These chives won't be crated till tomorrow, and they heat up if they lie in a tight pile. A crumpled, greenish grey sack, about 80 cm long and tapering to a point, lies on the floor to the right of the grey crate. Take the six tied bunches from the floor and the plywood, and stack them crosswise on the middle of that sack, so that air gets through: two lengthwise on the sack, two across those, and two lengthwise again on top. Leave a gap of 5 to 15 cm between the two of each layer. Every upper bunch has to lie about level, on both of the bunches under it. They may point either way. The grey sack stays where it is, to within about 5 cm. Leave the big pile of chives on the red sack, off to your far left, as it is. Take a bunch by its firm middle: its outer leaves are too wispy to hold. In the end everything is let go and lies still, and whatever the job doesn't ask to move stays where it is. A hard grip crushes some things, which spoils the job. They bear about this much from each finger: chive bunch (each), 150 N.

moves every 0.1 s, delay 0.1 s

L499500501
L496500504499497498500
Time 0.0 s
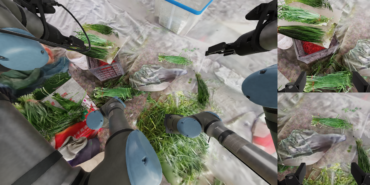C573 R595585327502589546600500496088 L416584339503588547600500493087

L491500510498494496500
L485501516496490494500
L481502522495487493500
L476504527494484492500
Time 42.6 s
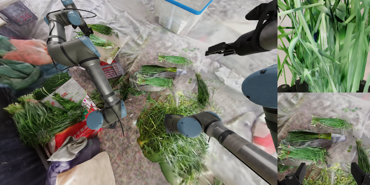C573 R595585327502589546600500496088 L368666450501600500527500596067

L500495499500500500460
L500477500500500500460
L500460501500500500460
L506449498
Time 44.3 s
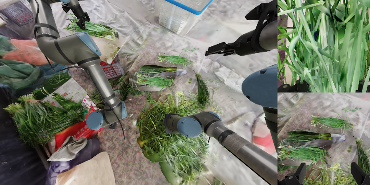C573 R595585327502589546600500496088 L381633443501600499528501596065

hold
hold
hold
hold
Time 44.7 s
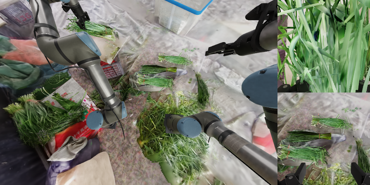C573 R595585327502589546600500496088 L381632443501600499528501596065

L508500501500502500490
L532502503500506500490
L568506503500514500490
L604510499500521500490
L631512489501528500490
L651515476501532501490
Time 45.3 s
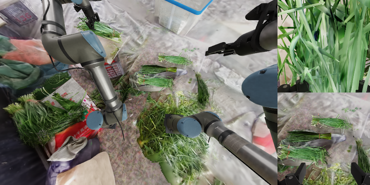C573 R595585327502589546600500496088 L401634444501600499541501591065

L602510479500522501490
L607513468500524500490
L616516452500527500490
L606517454500524500490
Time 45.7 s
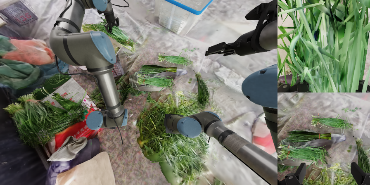C573 R595585327502589546600500496088 L449639434500600500571500571065

L599514445500524500490
L598518432500526500490
L589516437499524500490
L574515436500522500490
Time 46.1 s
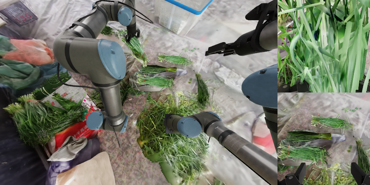C573 R595585327502589546600500496088 L488646411500600499590500543065

L566515433501522500490
L581521410500527500490
L556514429500520500490
L533510454500512501490
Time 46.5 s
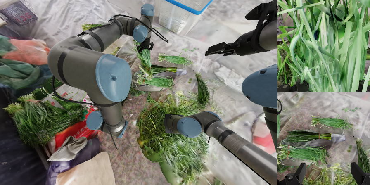C573 R595585327502589546600500496088 L513651386500600500599500516065

L513505479500505500490
L503502495
hold
hold
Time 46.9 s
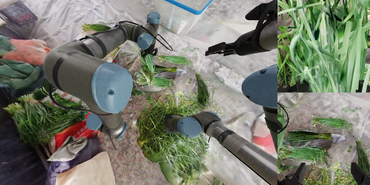C573 R595585327502589546600500496088 L518653377500600500600500509065

hold
L505514500500501500490
L516549500500503500490
L529591495500506501490
L534619486499508501490
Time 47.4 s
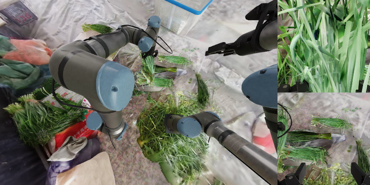C573 R595585327502589546600500496088 L522662377500600500600500507065

L531615479499508501490
L520584480499506500490
L509541488
L502512496
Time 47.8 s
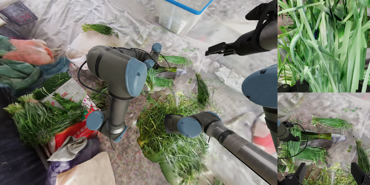C573 R595585327502589546600500496088 L531697372500600500600500499065

L500502499
L500502499
L500502499
L500502499
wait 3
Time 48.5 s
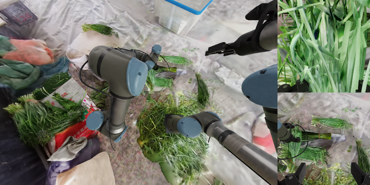C573 R595585327502589546600500496088 L531699371500600500600500498065

L500505499
L500508499
L501511500
L501509500
L501509500
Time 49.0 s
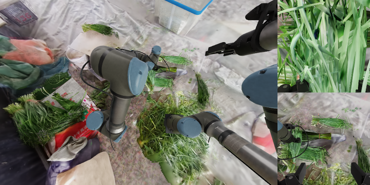C573 R595585327502589546600500496088 L531702371500600499600500498065

L500507500
L500508500
L500506500
L500506500
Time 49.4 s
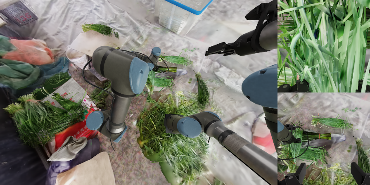C573 R595585327502589546600500496088 L531704371500600499600500498065

L500505500
L500505500
L501504501
L501504500
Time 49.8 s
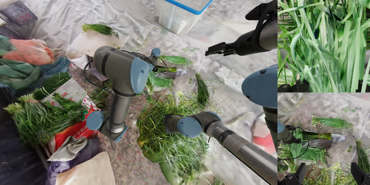C573 R595585327502589546600500496088 L531706371500600499600500498065

L501503501
L500502501
L500503500
L500503501
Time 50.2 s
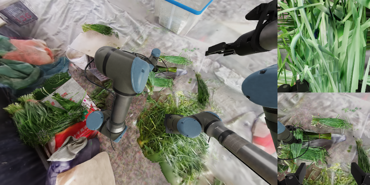C573 R595585327502589546600500496088 L531707371500600499600500498065

L500503500
L500503500
L500502500
L500503500
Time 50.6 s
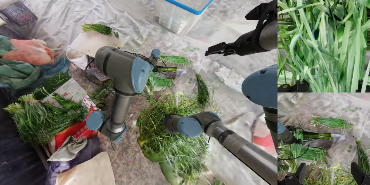C573 R595585327502589546600500496088 L531708371500600500600500498065

L500503500
L500504500
L500503500
L500502500
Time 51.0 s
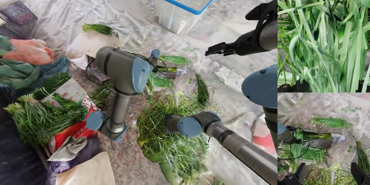C573 R595585327502589546600500496088 L531709371500600499600500498065

hold
hold
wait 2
L500500500500499500522
L500499500501499500522
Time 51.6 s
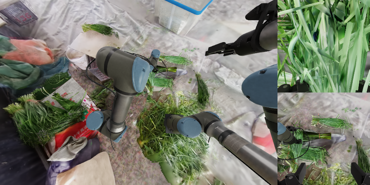C573 R595585327502589546600500496088 L531710371500600500600500498065

L500499500501499500522
L500498500500500500516
L499477502
L498456503
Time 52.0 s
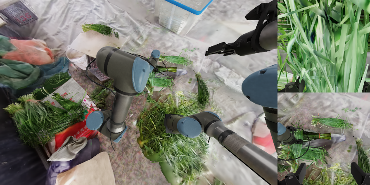C573 R595585327502589546600500496088 L531710370500600500600500499087

L493442508
L489444510
L481449516
L476451519
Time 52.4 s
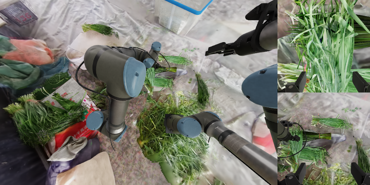C573 R595585327502589546600500496088 L529691373500600499600500499087

L473454522
L472454522
L472455523
L471455523
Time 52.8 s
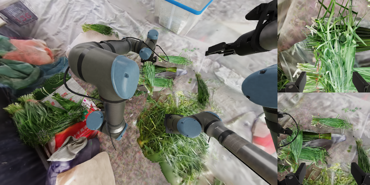C573 R595585327502589546600500496088 L521677379500600499600500499087

L482470515
L492485507
L500498500
hold
